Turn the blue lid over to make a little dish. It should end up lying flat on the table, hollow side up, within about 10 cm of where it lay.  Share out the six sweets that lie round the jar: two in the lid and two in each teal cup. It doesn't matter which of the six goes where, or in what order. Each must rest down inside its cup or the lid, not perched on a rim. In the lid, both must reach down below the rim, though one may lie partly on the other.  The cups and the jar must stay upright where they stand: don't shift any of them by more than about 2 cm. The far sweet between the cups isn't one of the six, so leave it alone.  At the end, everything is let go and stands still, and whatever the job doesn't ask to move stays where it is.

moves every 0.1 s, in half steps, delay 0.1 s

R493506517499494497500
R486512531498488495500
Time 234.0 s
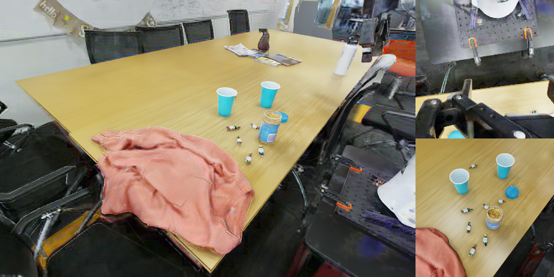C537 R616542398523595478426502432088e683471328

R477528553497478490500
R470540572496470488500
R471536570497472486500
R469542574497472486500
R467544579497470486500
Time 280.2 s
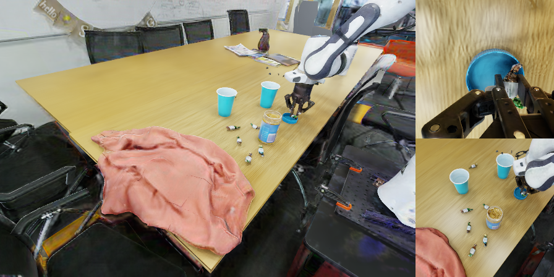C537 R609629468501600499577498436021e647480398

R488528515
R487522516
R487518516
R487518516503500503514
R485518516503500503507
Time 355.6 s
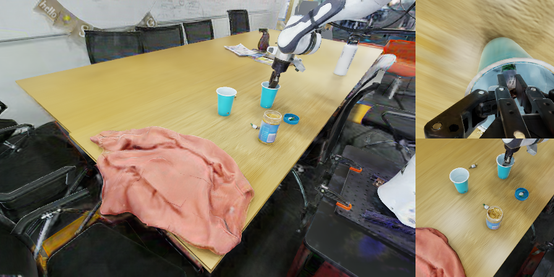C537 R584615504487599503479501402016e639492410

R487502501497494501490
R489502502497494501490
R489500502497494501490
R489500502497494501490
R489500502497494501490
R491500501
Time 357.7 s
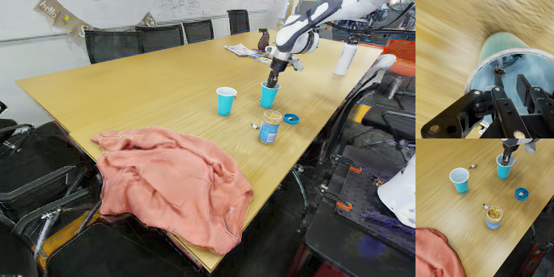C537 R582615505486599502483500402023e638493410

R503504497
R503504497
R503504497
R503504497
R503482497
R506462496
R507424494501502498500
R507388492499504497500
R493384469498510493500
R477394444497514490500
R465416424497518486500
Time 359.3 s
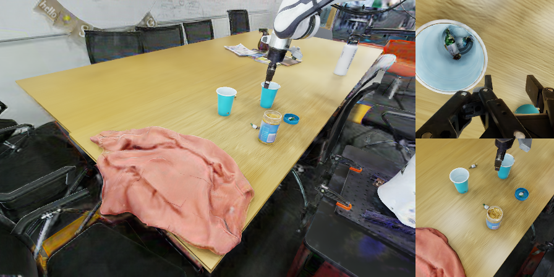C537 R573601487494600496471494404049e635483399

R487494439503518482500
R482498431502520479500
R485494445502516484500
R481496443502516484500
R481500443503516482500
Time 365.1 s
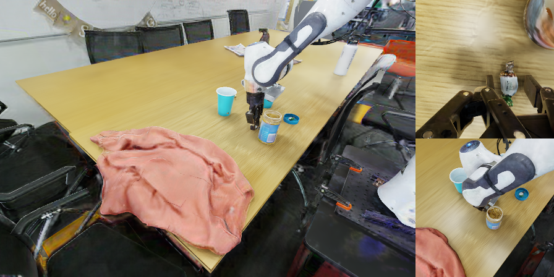C537 R560634449517598488444500417036e617491398

R501504496500500500469
R503504497500500500480
R505504498500502500482
R505504498500502500482
R505504498500500500482
R505504498
R505504498
R505504498
R505504498
R505504498
R505504498
R505504498
R505504498
R505504498
R505504498
R505504498
R505504498
R505504498
R505504498
R505504498
R505504498
R505504498
R507490505498498499490
R511474511498496499490
R521458519498482499490
R530444527498468499490
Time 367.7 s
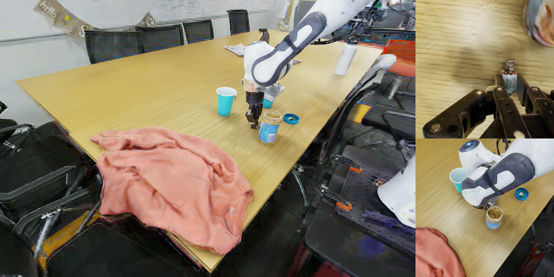C537 R560633450517598489444500417019e618491398

R545430533497454501490
R558422533498448499490
R572422530496442499490
R581426523495440496490
R585432518495440496490
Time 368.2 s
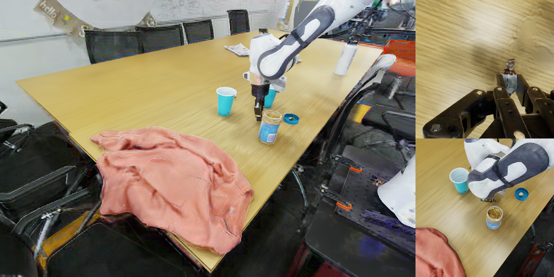C537 R567627458519598495468501405019e622487397

R587438514495440496490
R585444514496440499490
R585448514496438499490
R582452517497438501490
R582456517497438501490
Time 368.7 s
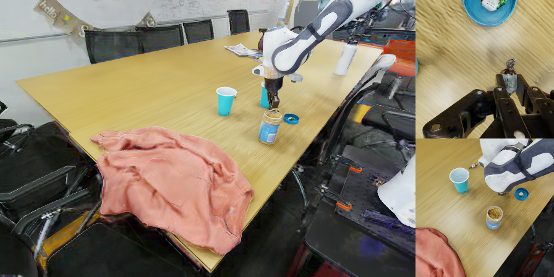C537 R582621464522598501503500400019e629482394

R580460516499438502490
R580464516499438502490
R580470516499438502490
R576474514499442502490
R557476509499454502490
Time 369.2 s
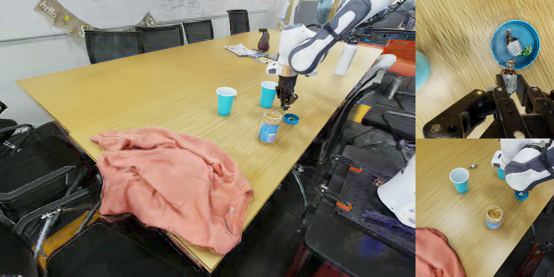C537 R597618470520598508539499408018e636478392

R543488504499460502490
R532494502499464502490
R525500501499468502490
R519502501502478501490
R510504502502484501490
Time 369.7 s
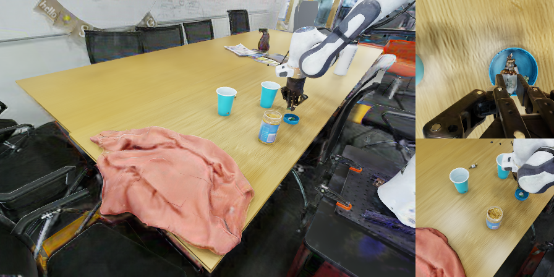C537 R605620472518598511557499418018e640477392

R504506501502490501490
R501508503499492502490
R502510505
R502510505
R503506508
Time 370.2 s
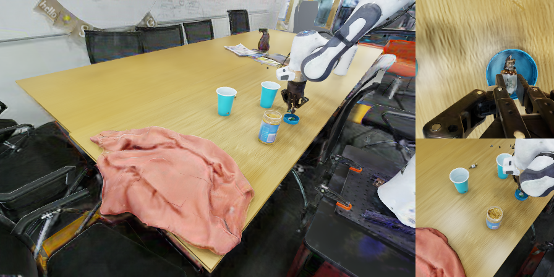C537 R605623471517598512560499420018e640478393

R503500510
R501494509
R501492509
R500490511
R501490509
R501490509
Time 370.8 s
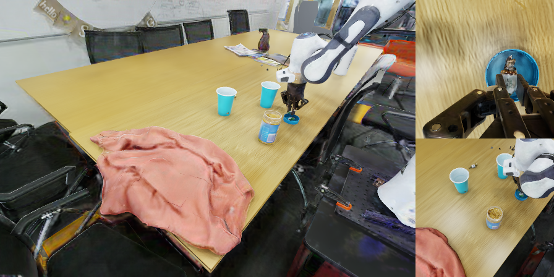C537 R606625471517598512561499420018e640479394

R502490507
R499492504
R497494501
R497496497
R500496496
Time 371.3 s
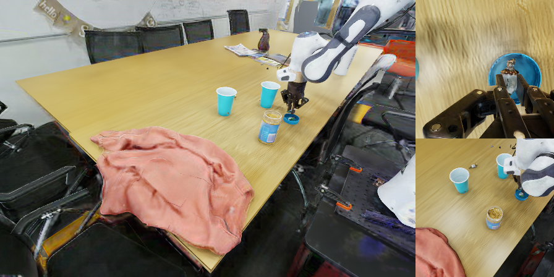C537 R606624472516598512562500421018e640479395

R501496496
R503496497
R503496497
R503498497
R501498496
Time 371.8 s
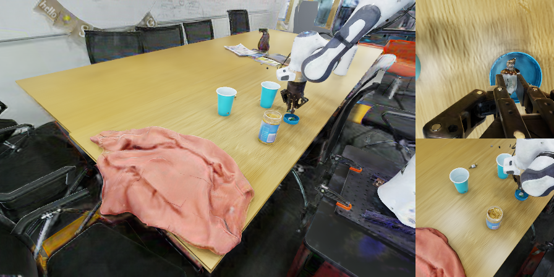C537 R605623472516598513562500421018e640478395

R502500494
R502500494
R502508494501496498490
R502516494501490498490
R501522496501490498490
R498528499500490500490
R495530502501492503490
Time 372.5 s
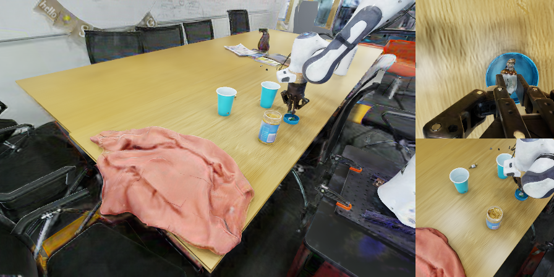C537 R606624471518598513565499424018e640478395

R493532506501494503490
R493530508
R492526510
R493522512
R493518512
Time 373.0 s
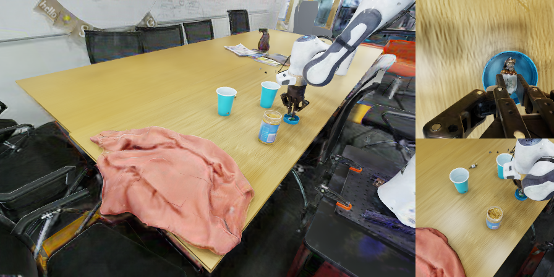C537 R606626470518598513567498426018e640479395

R493518512502500505514
R493518512502500505508
R496516511501500503508
R497512507
R495506507
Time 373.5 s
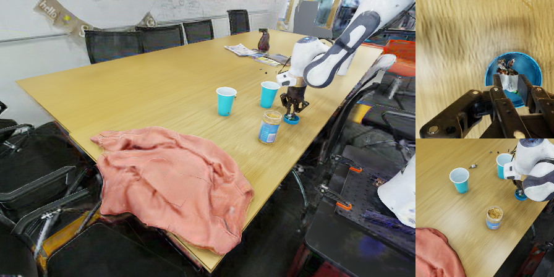C537 R606628471516598513567499425025e640480397

R493502506
R494498504
R497498501
hold
hold
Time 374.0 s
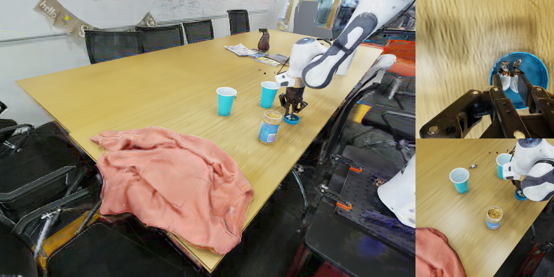C537 R605629472516598514567500426025e639481397

R501482496
R500466496
R500438496
R501412492
R501394486496502499540
R504386480496502499540
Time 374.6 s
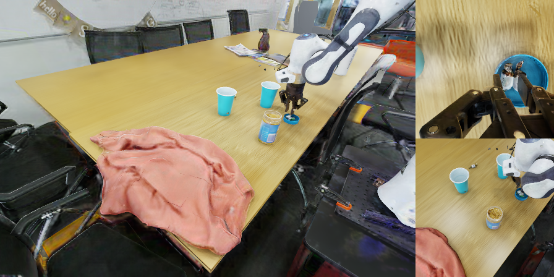C537 R605623474516598516567501426027e640479395

R507398477496502500540
R510416474496502500540
R513448471494502500540
R514472469494502500531
R512488468492502499522
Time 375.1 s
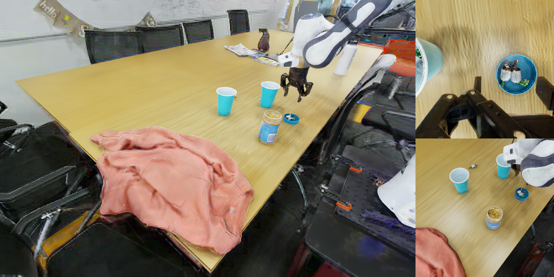C537 R604608475516597517567502426071e642473386

R510494469491502501512
R509492471493502502500
R508492473493502502500
R509490478
R506490485
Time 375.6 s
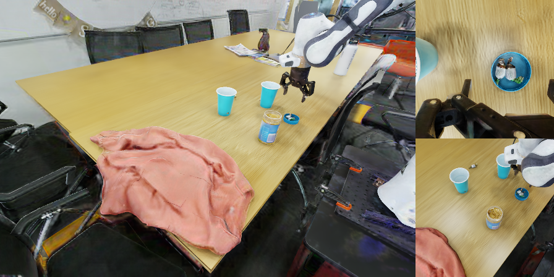C537 R605608473516598515567500426088e643472385

R504492491
R501496496
hold
hold
R499502504
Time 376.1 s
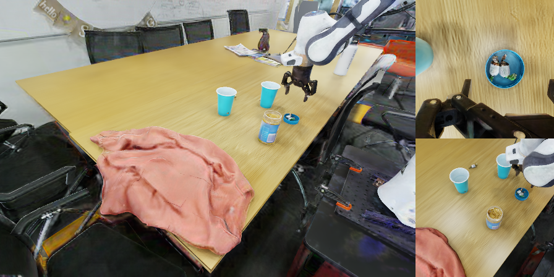C537 R605607471516598514567500426088e644471383

R499502504
R499502504
R499502504
R499502504
R499502504
R499502504
R499502504
R499502504
R499502504
R499502504
R499502504
R499502504
R499502504
R499502504
R499504502
R499502502
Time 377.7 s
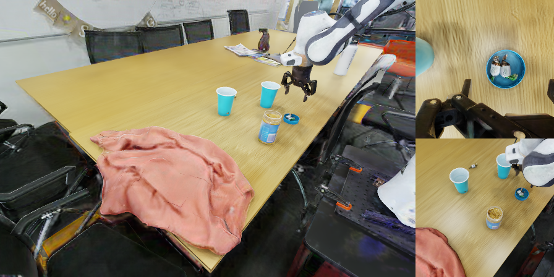C537 R605607471516598514567500426088e643471383

done
